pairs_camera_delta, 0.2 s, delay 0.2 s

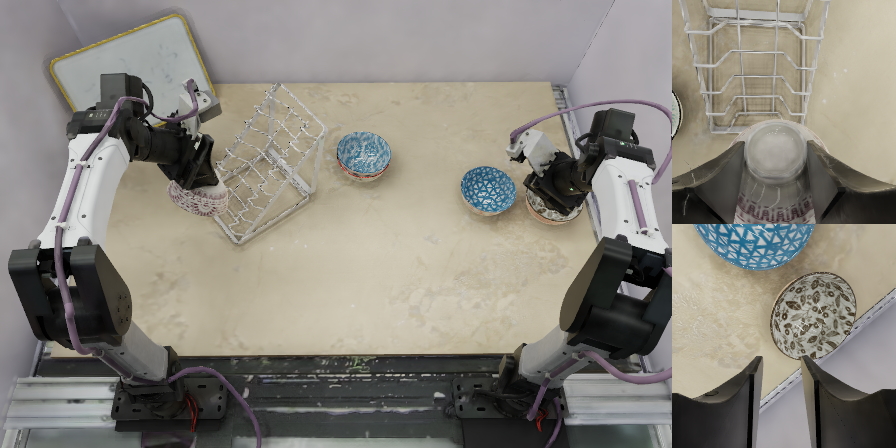R 416 -53 969, -15 4 99, 57 -81 12, 30. L -236 -99 920, 59 0 81, 64 61 -47, 48. Camera 963, 1 -48 -87

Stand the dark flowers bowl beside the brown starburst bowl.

R: position x=+7 y=+21 z=+14 rotation rx=-4.3 ry=-0.3 rz=-0.3 grip=+1 | L: position x=-11 y=+2 z=+23 rotation rx=+3.6 ry=-3.4 rz=+2.1 grip=-43
